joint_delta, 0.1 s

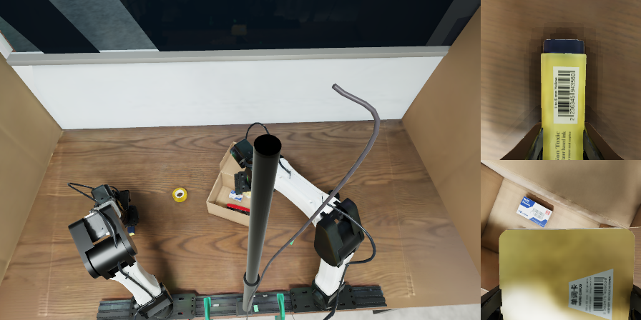R joints 34 103 91 -65 7 32, 330 -46 177, 26 3 -97, 4 -100 -1, 79. L joints 31 102 49 -20 8 18, 303 406 15, 31 4 -95, 21 -98 3, 25. Camera -119 28 1008, 56 -4 -83, -5 -100 1

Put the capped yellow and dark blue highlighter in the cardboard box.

R525555545491549623484 L499443530459491497483
